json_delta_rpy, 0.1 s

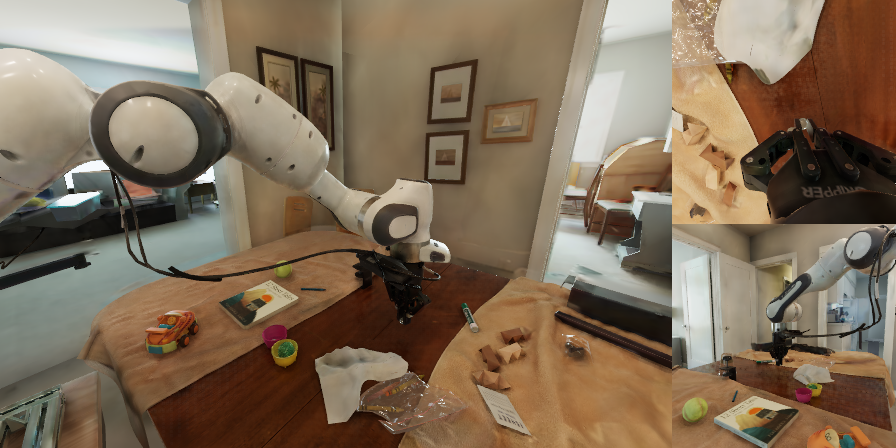R 734 -134 52, -1 0 -100, 16 99 0, 16. Camera 232 -455 476, 63 72 -29, 75 -66 -1

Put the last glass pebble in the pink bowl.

{"arm": {"grip": 0.00}}
